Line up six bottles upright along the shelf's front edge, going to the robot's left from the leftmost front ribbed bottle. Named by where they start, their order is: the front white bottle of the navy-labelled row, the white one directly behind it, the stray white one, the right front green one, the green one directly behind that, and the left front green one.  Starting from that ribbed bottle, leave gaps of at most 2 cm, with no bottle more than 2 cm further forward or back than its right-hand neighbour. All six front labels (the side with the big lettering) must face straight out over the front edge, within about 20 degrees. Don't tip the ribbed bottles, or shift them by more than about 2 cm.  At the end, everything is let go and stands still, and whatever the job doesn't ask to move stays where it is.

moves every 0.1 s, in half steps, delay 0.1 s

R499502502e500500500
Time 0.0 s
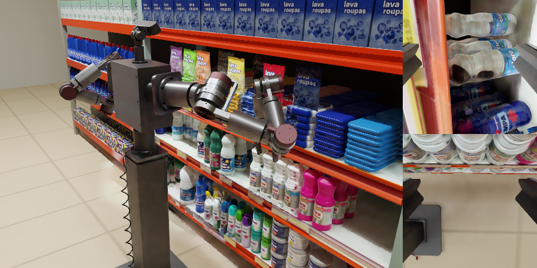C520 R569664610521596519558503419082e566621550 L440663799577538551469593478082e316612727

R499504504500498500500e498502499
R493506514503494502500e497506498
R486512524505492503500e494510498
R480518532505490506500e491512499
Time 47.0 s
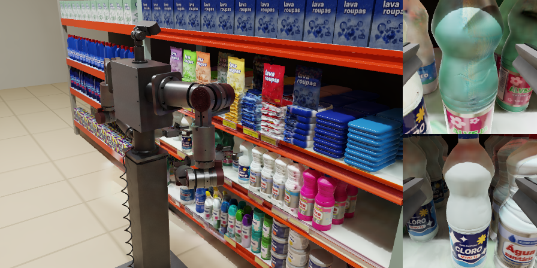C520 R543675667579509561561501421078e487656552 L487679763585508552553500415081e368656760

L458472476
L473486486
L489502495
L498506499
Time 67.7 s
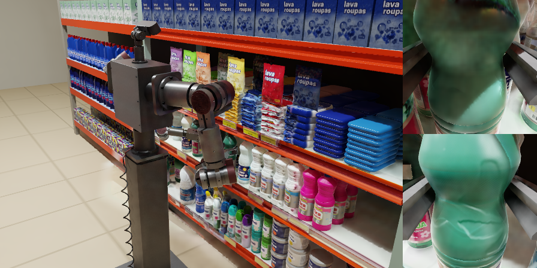C520 R537683698546510588589501454062e500659558 L528684731598510484484500401064e409641789

L492496502501508498490
L492496502501508498490
L493498500500508500490
L494496501500506500490
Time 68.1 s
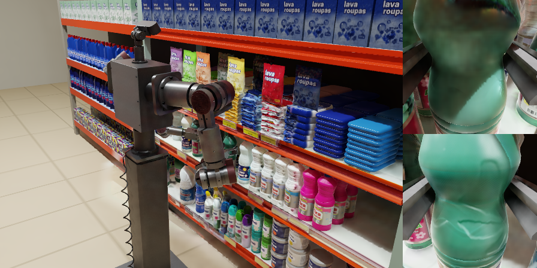C520 R537683698546510588589501454062e500659558 L527684731597510478478500402064e409639793

L494496501500506500490
L494496501500506500490
L496496499
L496496499501504498490
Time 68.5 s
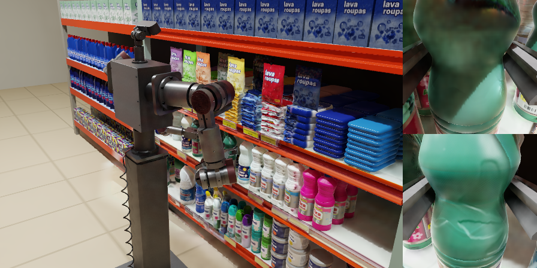C520 R537683698546510588589501454062e500659558 L526684731596510475475500403064e410637795

L494496498500506500490
L494496501500506500490
L494496501500506500490
L494496501501506498490
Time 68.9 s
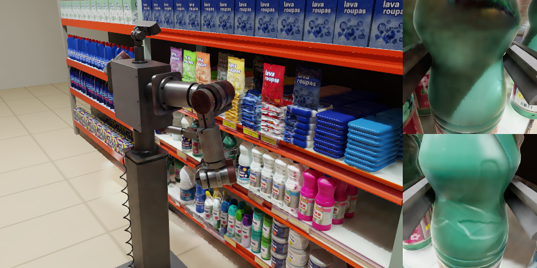C520 R537683698546510588589501454062e500659558 L525684731595510471471500404064e410635796

L494496501501506498490
L494496498500506500490
L497496501
L499496502
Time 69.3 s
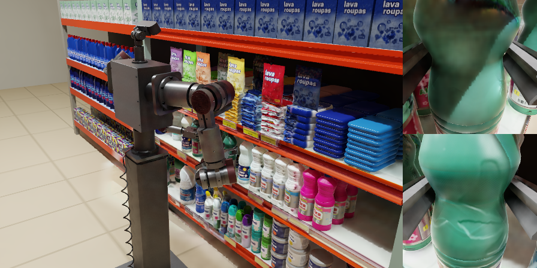C520 R537683698546510588589501454062e500659558 L524684731594510468467500405064e410634798

L497496501
L498496499
hold
hold
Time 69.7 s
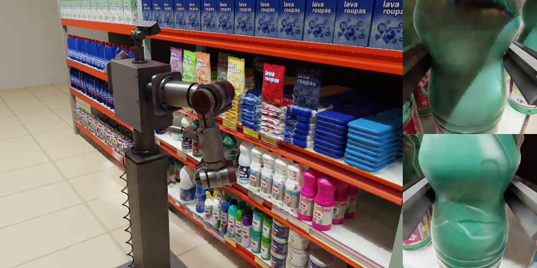C520 R537683698546510588589501454062e500659558 L524684731594510468467500405064e410634798

hold
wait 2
L500502500500500500519
L500504500500500500519
L500504500500500500517
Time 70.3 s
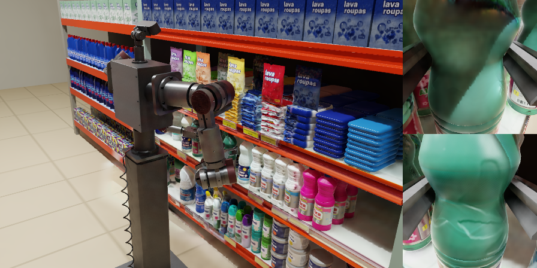C520 R537683698546510588589501454062e500659558 L524683731594509468468500405077e410634798

L498510499500502500505
L498510499
L498508499
L498506499501494503500
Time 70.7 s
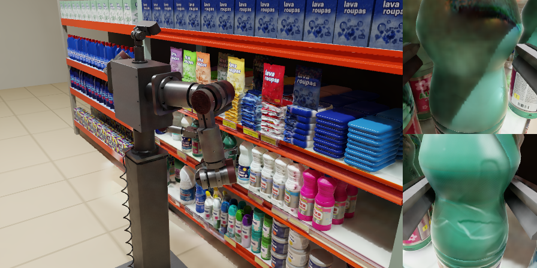C520 R537683698546510588589501454062e500659558 L525683731594508467467500406081e410634797

L499506502501486503500
L497508501498482503500
L496508499499480502500
L496508499496480502500
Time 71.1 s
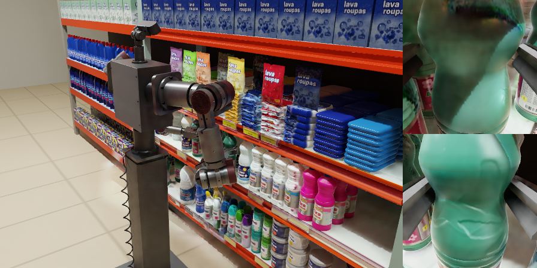C520 R537683698546510588589501454062e500659558 L525683732597509479479502402081e408639793

L495508497496480502500
L497508498499480502500
L496508495496480502500
L496508495496480502500
